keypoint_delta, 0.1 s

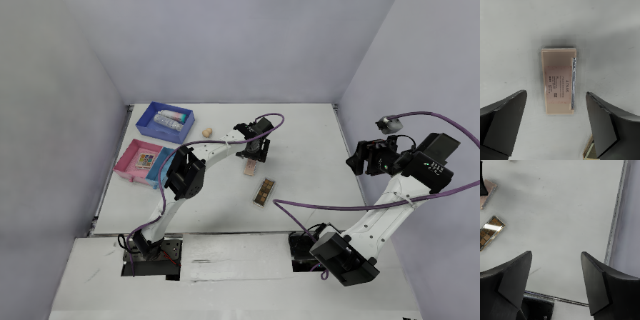R 383 556 346, -18 57 80, 97 -1 22, 61. L 66 800 496, 13 91 41, 96 -1 -28, 73. Camera 855, 1 86 52, 100 -2 0

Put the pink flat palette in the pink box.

R500500500495500499504500501 L500505497495501502503501498
